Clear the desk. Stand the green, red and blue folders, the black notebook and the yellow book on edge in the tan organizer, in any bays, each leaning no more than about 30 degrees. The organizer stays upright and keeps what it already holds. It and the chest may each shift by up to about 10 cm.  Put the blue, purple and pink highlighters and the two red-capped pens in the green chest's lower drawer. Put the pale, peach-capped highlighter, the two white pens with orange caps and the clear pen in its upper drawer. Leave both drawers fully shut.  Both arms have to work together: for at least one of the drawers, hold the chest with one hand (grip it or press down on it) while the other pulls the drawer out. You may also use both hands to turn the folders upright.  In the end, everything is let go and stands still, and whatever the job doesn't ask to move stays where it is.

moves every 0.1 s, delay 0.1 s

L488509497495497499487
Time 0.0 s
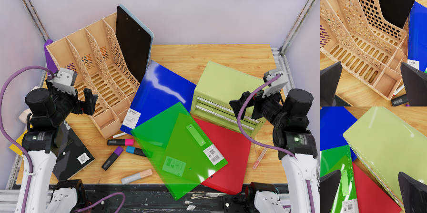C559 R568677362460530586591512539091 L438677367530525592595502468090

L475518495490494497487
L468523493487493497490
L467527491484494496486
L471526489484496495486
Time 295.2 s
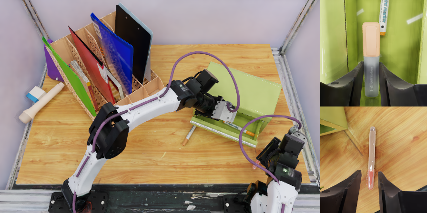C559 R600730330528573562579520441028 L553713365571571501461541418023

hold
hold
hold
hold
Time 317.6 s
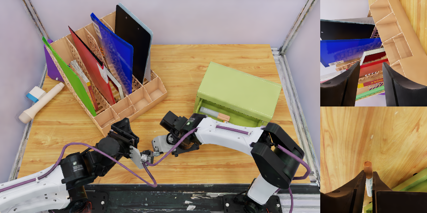C559 R528734341492598516480483596013 L474696345550536579488593465035

R510492496503531502490
R509490497503531502490
R509489498504531502490
R508488499504531502490
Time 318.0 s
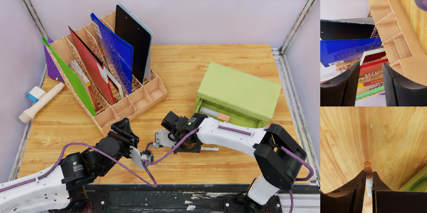C559 R531733339496598518505482598013 L474696345550536579488593465035

R507486501505532503490
R505480503505529504490
R503474505505527504490
R501461506505521505490
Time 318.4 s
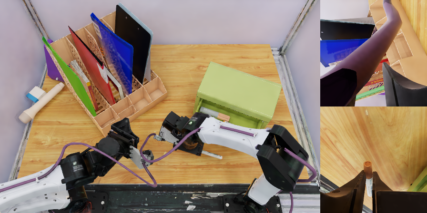C559 R535731336501598519533482593013 L474696345550536579488593465035

R501452507505517506490
R502439507505510506490
R503431506504504507490
R504430508502499506490
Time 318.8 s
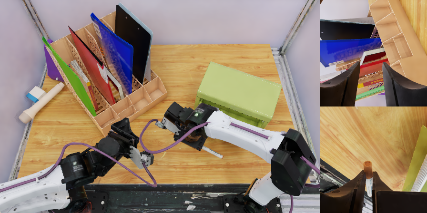C559 R534717337498597522547481586013 L474696345550536579488593465035

R506433509500497505490
R512451519498494502490
R516467528497493500490
R515486525497493498490
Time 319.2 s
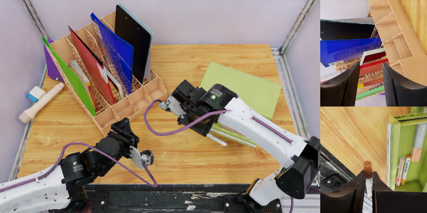C559 R534698341490596526549482585013 L474696345550536579488593465035

R513501531496493497490
R511507535496492497490
R508507538497492498490
R507515541498494497490
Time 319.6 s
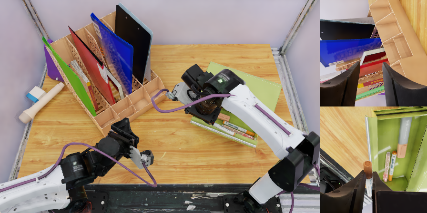C559 R541695348492597521546484587013 L474696345550536579488593465035

R505524537498495496490
R502526532499496496490
R498528528501496498490
R496527522503497500490
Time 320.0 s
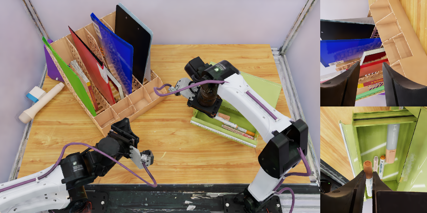C559 R545701358497599516544487589013 L474696345550536579488593465035

R498527518503498501490
R500528514
R499520513
R498518513
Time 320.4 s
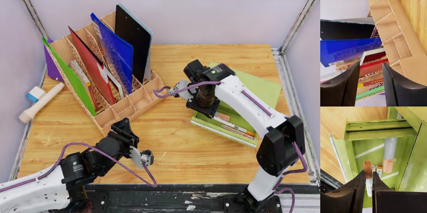C559 R545707360497599516543487589013 L474696345550536579488593465035

R497517512
R499518511
R500519510
R500519510
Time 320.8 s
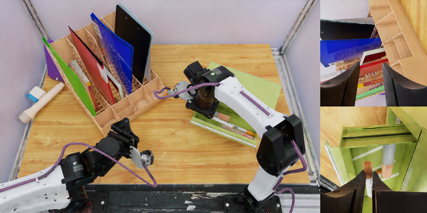C559 R544710361496598517543486589013 L474696345550536579488593465035

R499519509
R499517509
R499515508
R499512508
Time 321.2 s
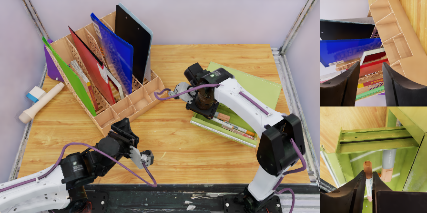C559 R545712362496598518543485589013 L474696345550536579488593465035

R499512507
R499511506
R499511506
R500510505
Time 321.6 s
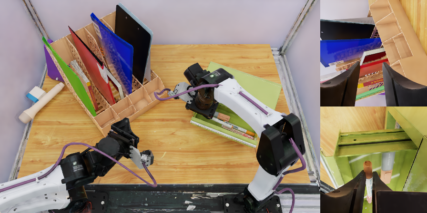C559 R544713363496598518543485589013 L474696345550536579488593465035

R500506504
R500502502
hold
hold
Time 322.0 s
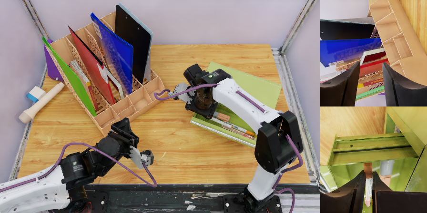C559 R544716364496598518542485590013 L474696345550536579488593465035

hold
hold
hold
R500499499499500500514
R500499499499500500512
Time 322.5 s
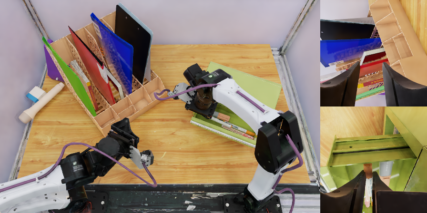C559 R544716364496598518542485590013 L474696345550536579488593465035

R500500499500500500511
hold
hold
hold
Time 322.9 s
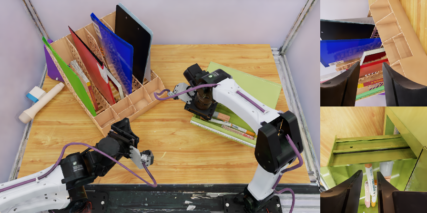C559 R544716364496598518542485590024 L474696345550536579488593465035

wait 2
R499480496
R498460494
R500443488504500500477
R500432485509501501477
R507442471516501501486
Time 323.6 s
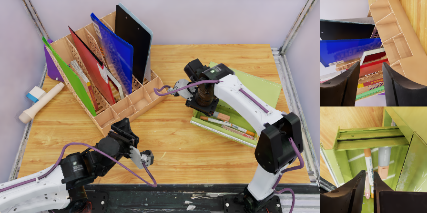C559 R544710364496598517542486590015 L474696345550536579488593465035

R513448462522501501500
R518465460527502501500
R520482462529503501500
R517502471530504502500
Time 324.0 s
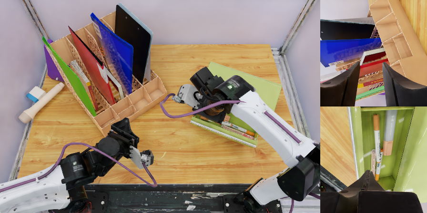C559 R548695350494594535539470587000 L474696345550536579488593465035

R513511480529505503500
R507508492526506504500
R503505500523507505500
R499504505520507505500
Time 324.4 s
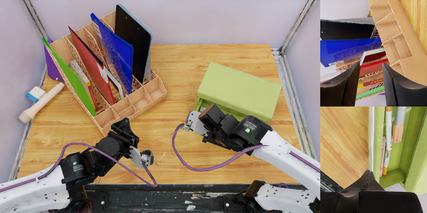C559 R553701338493585553536453580000 L474696345550536579488593465035

R500506503517506505500
R500504502515505505500
R499500504514505505500
R499498505512505505500
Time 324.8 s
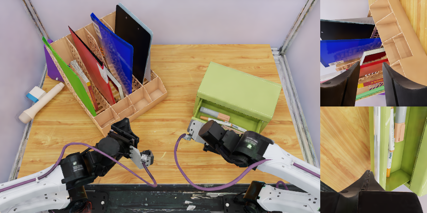C559 R554705336493579562537445575000 L474696345550536579488593465035

R498498505511505504500
R499499504510505504500
R499499503510504504500
R499499502510504504500
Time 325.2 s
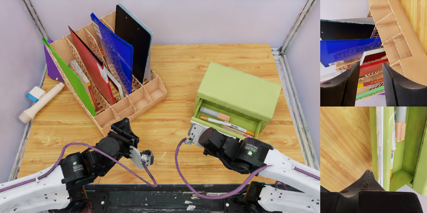C559 R555708335493575566538441571000 L474696345550536579488593465035

R499496504509504504500
R498493505507504504500
R498492507506504504500
R497492507506504504500
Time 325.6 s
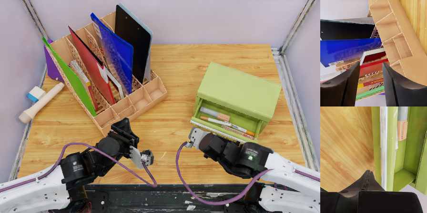C559 R555709334493573568539439569000 L474696345550536579488593465035

R497492506506503504500
R498492506506503503500
R498493505505503503500
R499495504503502502500
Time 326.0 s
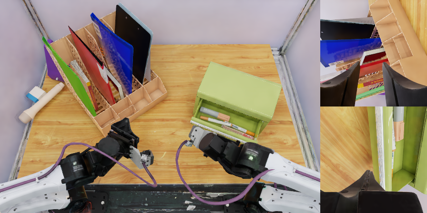C559 R555708335493571570541438567000 L474696345550536579488593465035

R499497502
hold
hold
hold
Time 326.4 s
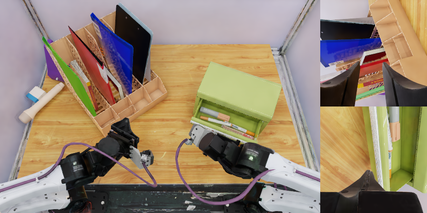C559 R555707336493569572543437565000 L474696345550536579488593465035

hold
R504506509
R508513518
R513513529
R514511535499497499500
R509504539499493500500
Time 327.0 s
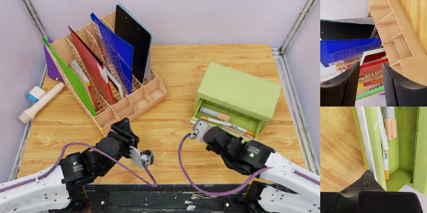C559 R559709340497569572546437562000 L474696345550536579488593465035

R508502543500492500500
R508502544500491499500
R506501542500490499500
R501499534501490500500
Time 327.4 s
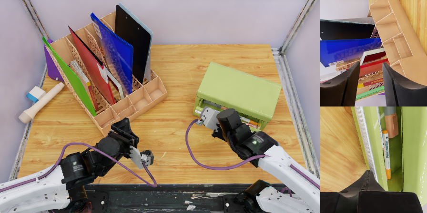C559 R566711352498571570548439563000 L474696345550536579488593465035

R498494531503490501500
R496489529505491502500
R497487529505493503500
R496485528506494503500
